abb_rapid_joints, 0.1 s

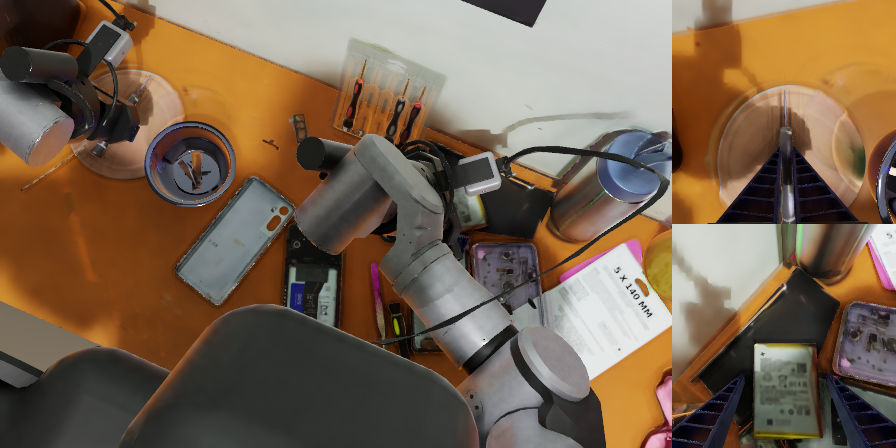R joints -55 -3 57 -62 -9 94 23, 415 -71 26, 37 -43 -82, -77 -64 -2, 85. L joints -3 56 -13 -97 49 55 82, 364 392 25, 41 -6 -91, -14 -99 0, 12. Camera 119 -25 1105, 19 8 -98, 39 -92 0
T_ROB_R: MoveAbsJ [-54.9,-3.1,56.7,-61.6,-8.6,93.6,23.4], vmax, fine, tool0;
T_ROB_R: g_MoveTo 85.3;
T_ROB_L: MoveAbsJ [-3.3,55.6,-12.5,-96.9,48.9,54.8,81.8], vmax, fine, tool0;
T_ROB_L: g_MoveTo 12.0;

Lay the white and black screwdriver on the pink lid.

T_ROB_R: MoveAbsJ [-55.9,-3.2,58.8,-59.7,-11.2,91.9,24.3], vmax, fine, tool0;
T_ROB_R: g_MoveTo 49.9;
T_ROB_L: MoveAbsJ [-3.8,54.6,-13.3,-95.3,48.2,53.9,82.3], vmax, fine, tool0;
T_ROB_L: g_MoveTo 25.1;
